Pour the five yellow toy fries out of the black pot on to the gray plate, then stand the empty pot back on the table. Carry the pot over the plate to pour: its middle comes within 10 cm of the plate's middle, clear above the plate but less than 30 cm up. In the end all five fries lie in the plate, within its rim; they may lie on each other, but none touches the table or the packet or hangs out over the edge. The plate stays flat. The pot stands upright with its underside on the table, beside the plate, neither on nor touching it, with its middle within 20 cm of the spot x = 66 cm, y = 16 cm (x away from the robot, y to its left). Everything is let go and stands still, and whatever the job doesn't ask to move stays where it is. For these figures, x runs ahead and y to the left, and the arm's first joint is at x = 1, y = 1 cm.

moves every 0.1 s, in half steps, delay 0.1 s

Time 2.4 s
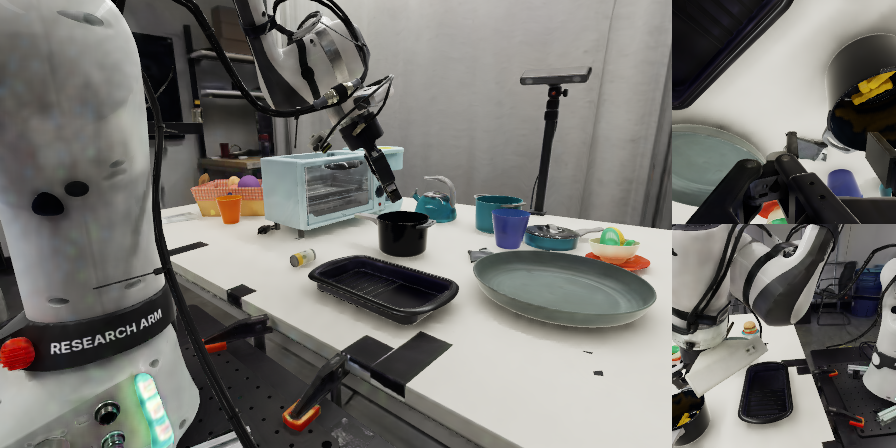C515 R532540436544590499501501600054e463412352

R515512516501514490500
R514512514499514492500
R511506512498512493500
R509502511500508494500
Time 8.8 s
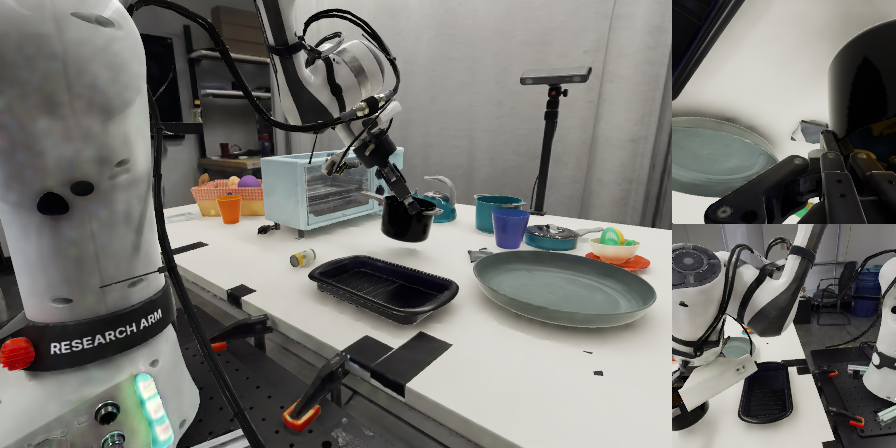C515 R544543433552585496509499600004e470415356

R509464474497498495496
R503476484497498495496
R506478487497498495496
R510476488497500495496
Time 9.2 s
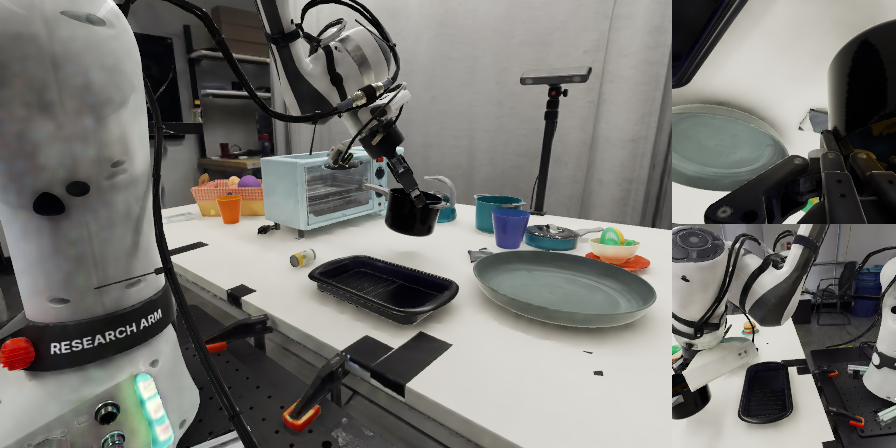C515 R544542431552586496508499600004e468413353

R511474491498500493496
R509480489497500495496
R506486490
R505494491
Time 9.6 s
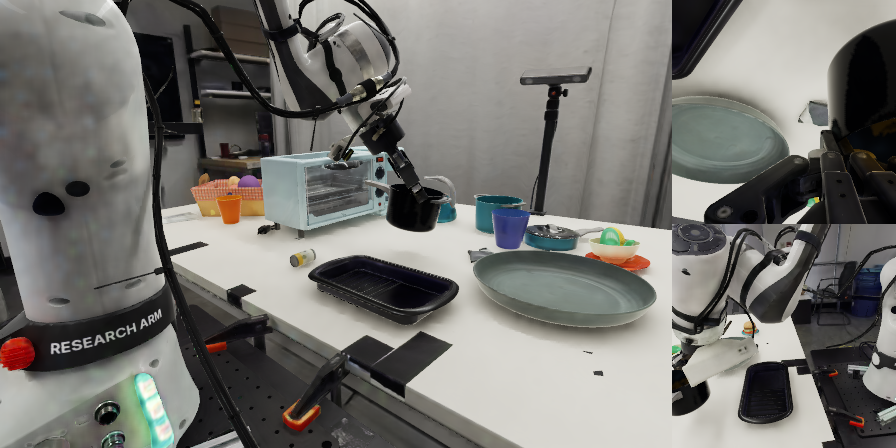C515 R545538430553584497508499600004e466413352

R502500494
hold
R502504501
R500504503
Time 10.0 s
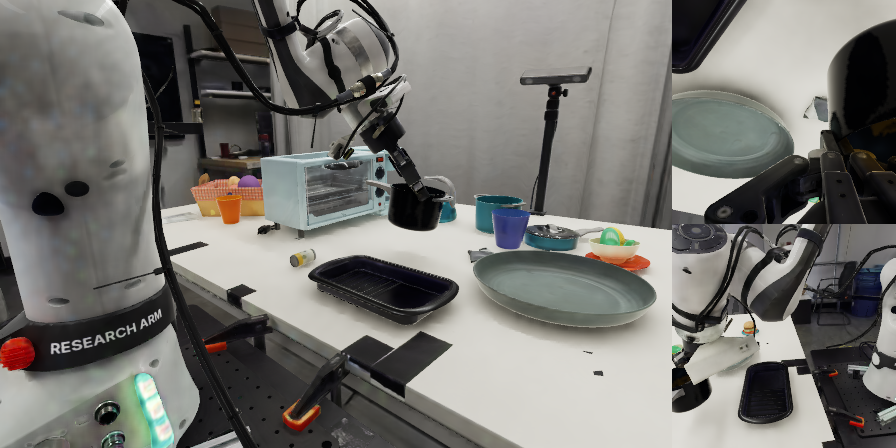C515 R545538429554584495508501600004e466412351

R502502504
R502502504
R503502503
R503502503
R503502503
R502502504
R502504504
R502504504
R513502488502508507496
R523498473503514515496
R538496449506522526496
R549492434507526535496
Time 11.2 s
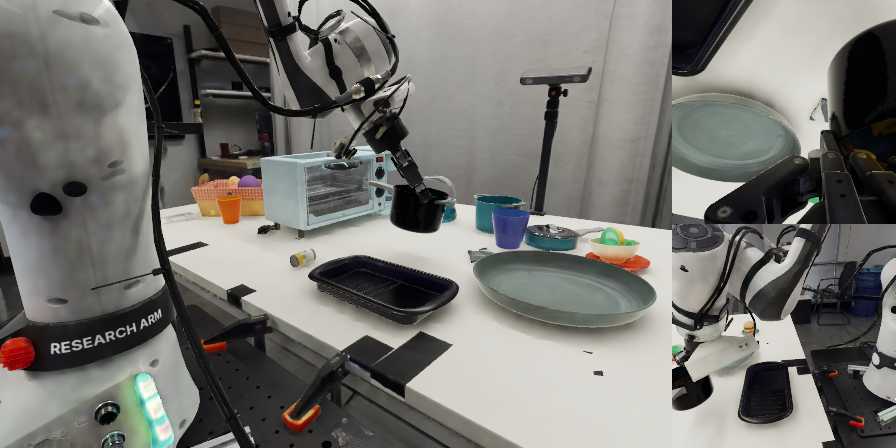C515 R547539426549587493513501599004e466412351

R538490449506520526496
R540488447508522528496
R535488443510524532496
R539488436513528537496
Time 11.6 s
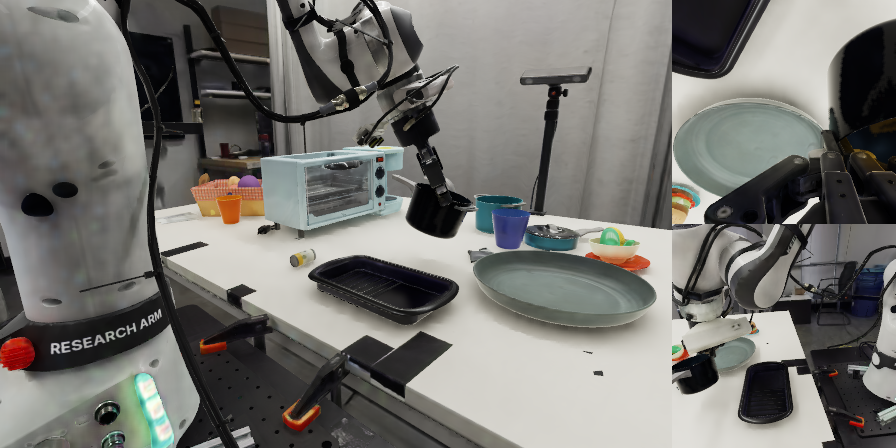C515 R554539417533594490526501597004e468412349

R546486431515530541496
R547488432517532541496
R545492438519530542496
R541500448522530542496
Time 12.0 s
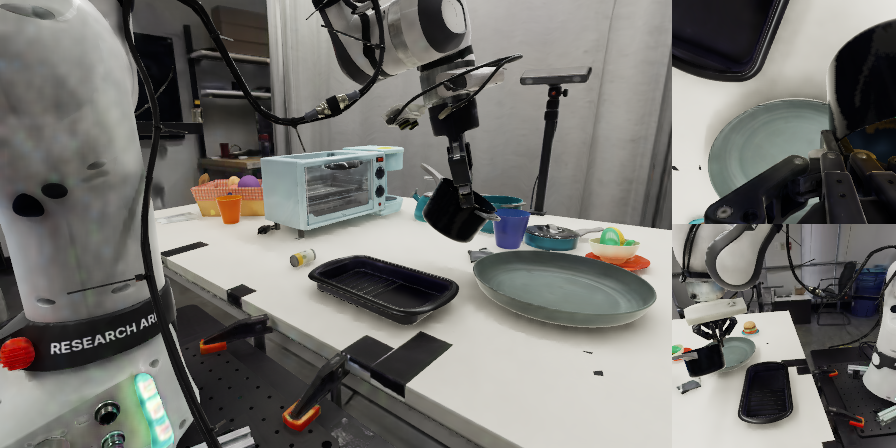C515 R560537405513599494541500591004e471413346

R540506456525530542496
R541508461525530542496
R540508466527530542496
R540506471530530542496
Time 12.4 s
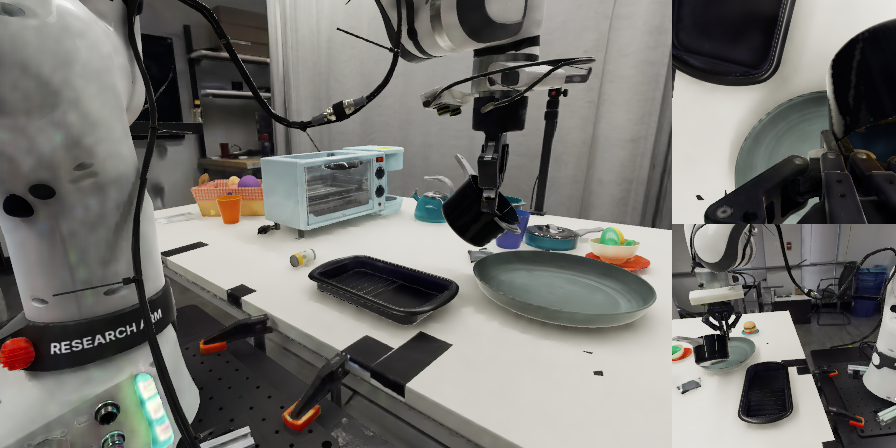C515 R564538397494600503553501585004e477414345

R538504477532530540496
R535506480534528540496
R534508484536528538496
R530508489537528537496
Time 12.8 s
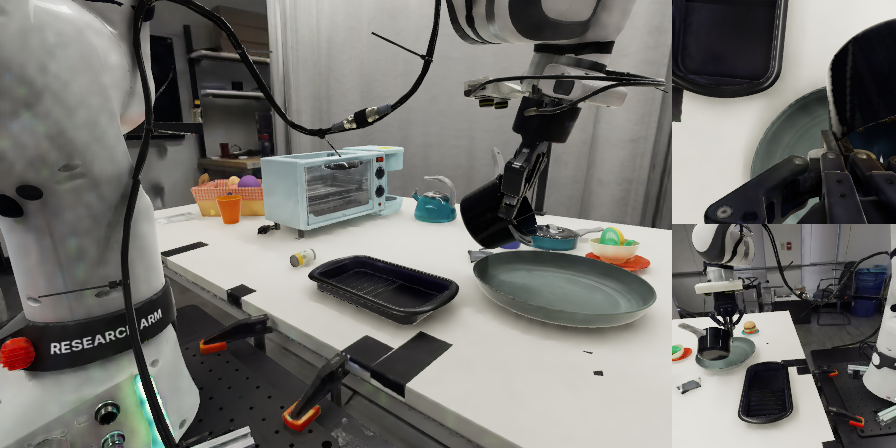C515 R568539392477595519565501576004e485418342

R528508495538528535496
R523508501541526535496
R520508504542526533496
R515508510542524533496
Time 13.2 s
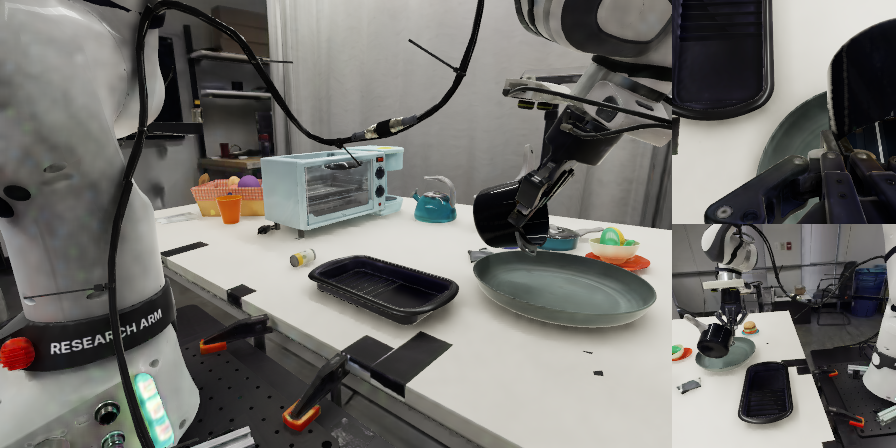C515 R571541389464583542576501565004e495423338

R512506513545524533496
R511506518547522532496
R510504519548522530496
R511502518546518529496
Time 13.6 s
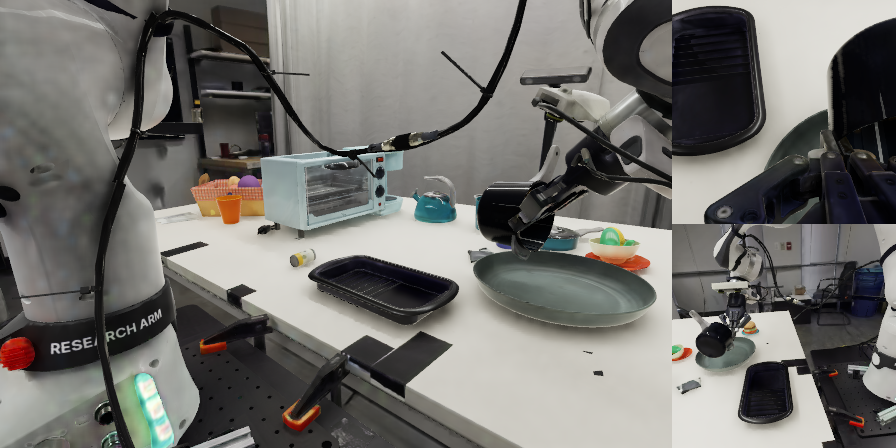C515 R570543390457566562583501556004e502429334

R510502516543516526496
R511500515542510525496
R512500513539508522496
R515498510539504522496
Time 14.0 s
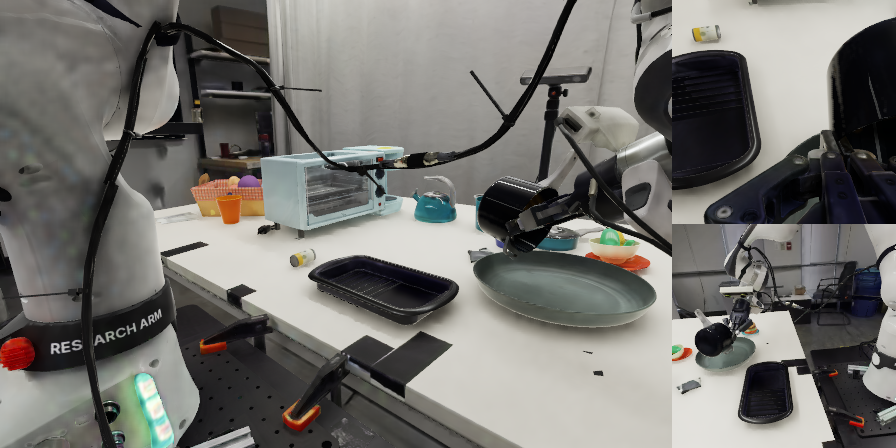C515 R570544391454547575586501552004e509436329

R516500509539504522496
R518500507537504521496
R516502506536504520496
R516502506525504514496
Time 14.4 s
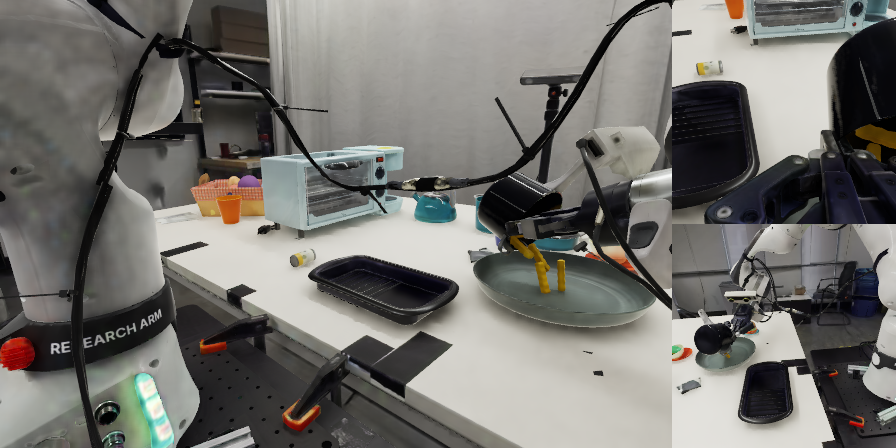C515 R570544392450528582586501552004e515444325

R516500506516502509496
R515496507509502505496
R513492506506502502496
R510490506
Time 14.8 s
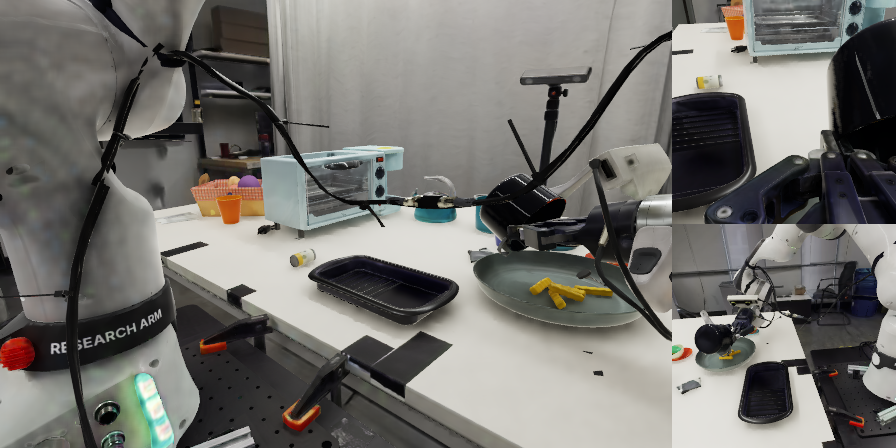C515 R571545392450522583586500552004e518449323

R509492505
R506496502
hold
hold
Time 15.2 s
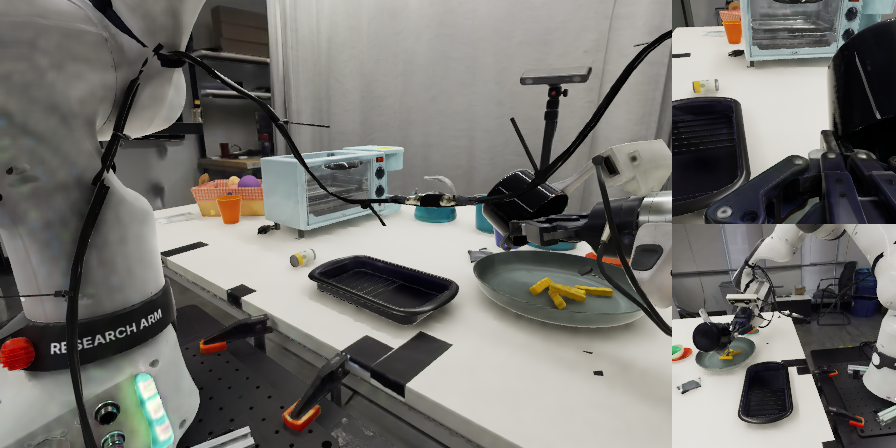C515 R572544393450521584586499551004e518449323

hold
hold
hold
hold
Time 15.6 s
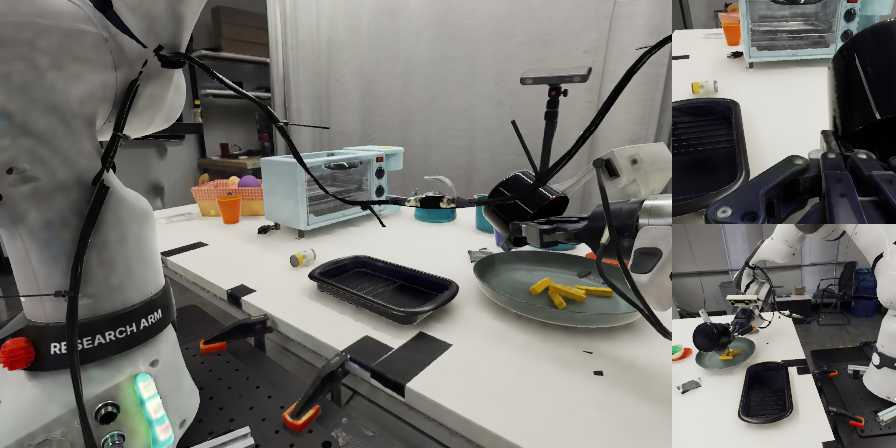C515 R572544392451520585586500550004e518450323

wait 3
R499498502490500497496
R499496502481500492496
R493494505467496483496
R488494508455494475496
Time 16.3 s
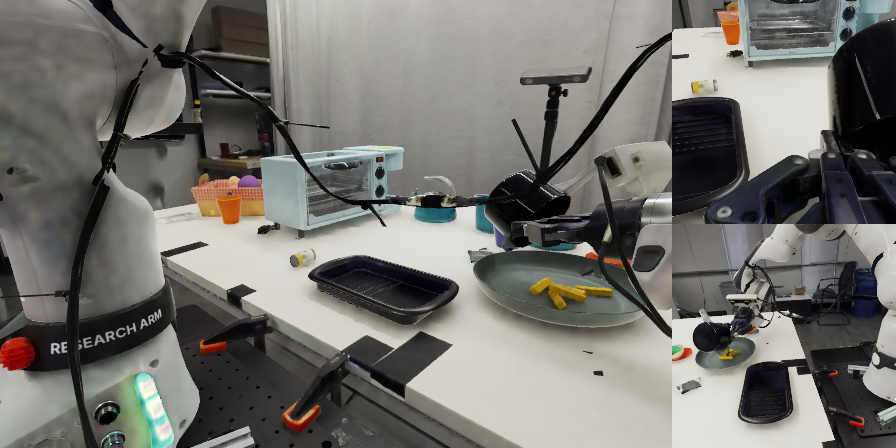C515 R572544392451522584586500550004e517449324

R471492512448490469496
R460490513445486466496
R451492514445484466496
R446494511446482465496
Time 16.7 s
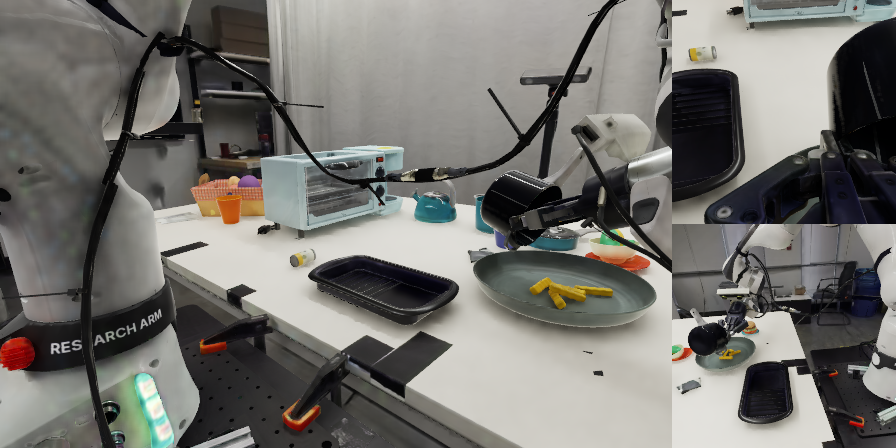C515 R572542396451548573583500556004e510438331

R444496510449480464496
R443498509452478464496
R443496509454476461496
R444496510457476461496
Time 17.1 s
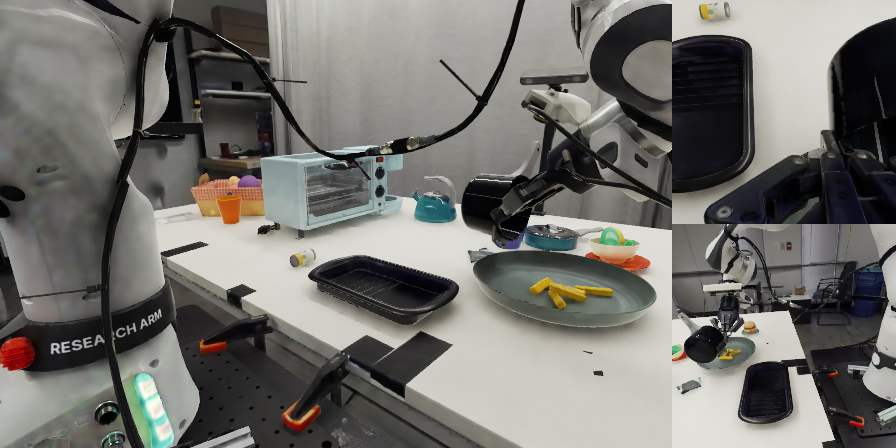C515 R566541401453569555576501565004e501428339

R446494511458474459496
R446492511460472458496
R447492513463472458496
R449490514464470456496
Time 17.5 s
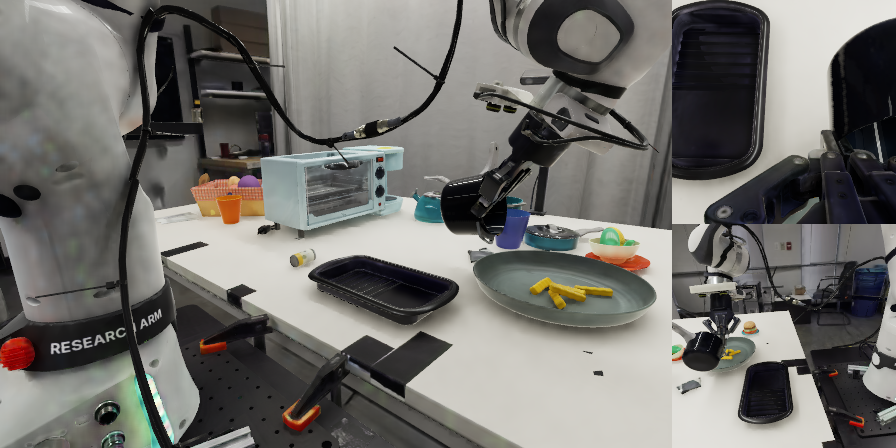C515 R560540406460585534567501574004e491422344

R450490515468470454496
R453490518469470453496
R455490519472468453496
R456492518474468454496
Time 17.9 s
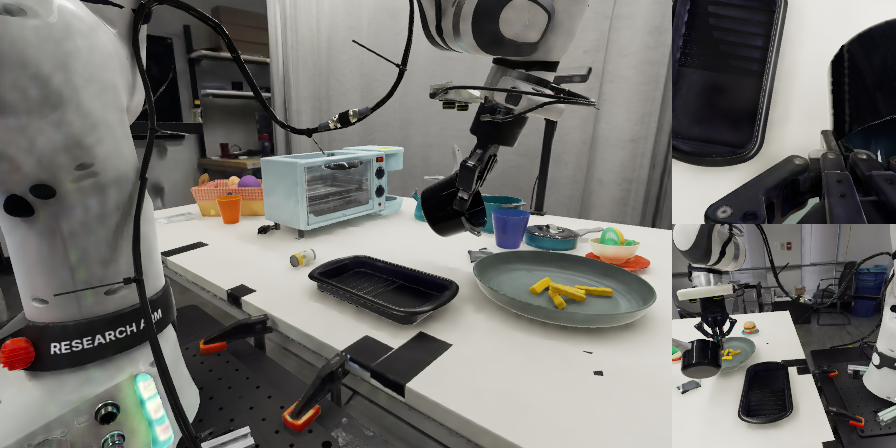C515 R555539410472595517558502582004e482417347

R458492519475466452496
R462492520479466451496
R465490520480466449496
R466488521483466449496
